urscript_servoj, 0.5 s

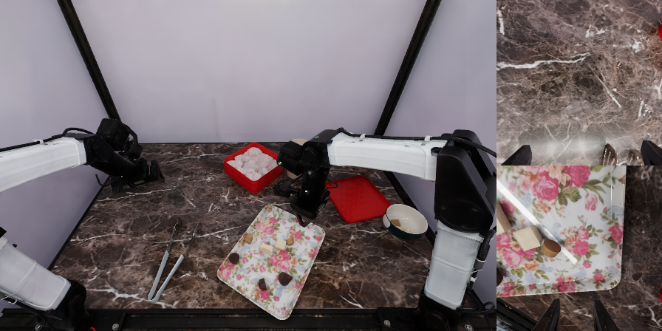R joints 48 107 86 -70 -1 -5, 239 -157 98, -5 0 -100, 76 -64 -4, 31. L joints -9 86 64 -41 8 -21, 352 319 133, 41 -22 -89, 11 -95 28, 95. Camera -171 -3 652, 76 1 -65, 0 -100 -1
servoj([0.8323, 1.8693, 1.4947, -1.2238, -0.0239, -0.0938]) # right
rq_move(172) # right
servoj([-0.1547, 1.5018, 1.1166, -0.7157, 0.1435, -0.3676]) # left
rq_move(0) # left

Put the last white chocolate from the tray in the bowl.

servoj([1.1132, 2.1153, 1.7395, -1.2144, 0.0052, -0.2165]) # right
rq_move(174) # right
